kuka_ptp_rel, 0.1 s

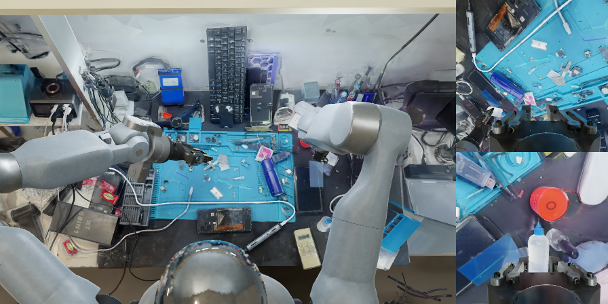R joints 53 78 -145 85 109 -32 -4, 505 -357 21, 8 -35 -93, 78 -56 27, 31. L joints -58 -46 110 -111 56 -21 -1, 451 30 169, 20 -59 -78, 64 68 -35, 25. Camera 14 -15 1269, 38 -1 -93, -1 -100 1

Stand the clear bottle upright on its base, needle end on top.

R: PTP_REL {A1 2.27, A2 -0.12, A3 -0.22, A4 1.29, A5 -0.25, A6 -0.42, A7 -0.71}
R: GRIP(19.6)
L: GRIP(25.4)
